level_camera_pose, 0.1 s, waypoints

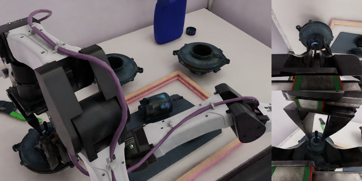R -212 605 485, -84 5 54, 54 -1 84, 72. L -214 568 489, -9 99 9, 76 1 65, 32. Camera 705, 0 68 73, 100 0 0
R447651371416505554554499584072 L446642372491599509576501565032

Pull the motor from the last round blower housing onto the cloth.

R449658372416507553553496584058 L447644372492599509576500565032
